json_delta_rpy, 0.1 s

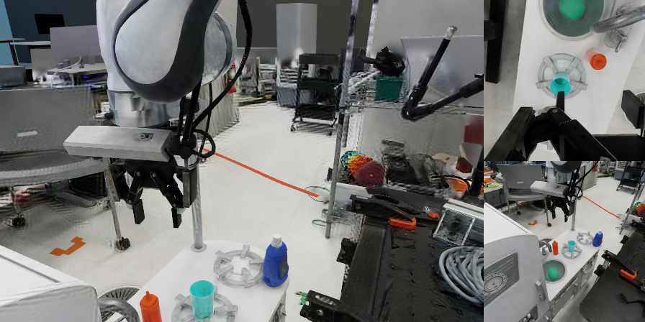R 632 72 271, -2 -1 -100, 96 29 -2, 63. Camera 281 425 567, 45 -81 -37, -88 -48 0

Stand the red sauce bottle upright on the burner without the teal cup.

{"arm": {"position": {"x": 2.5, "y": 1.1, "z": -21.9}, "rotation": {"roll": 0.1, "pitch": -0.1, "yaw": -0.5}, "grip": 0.72}}
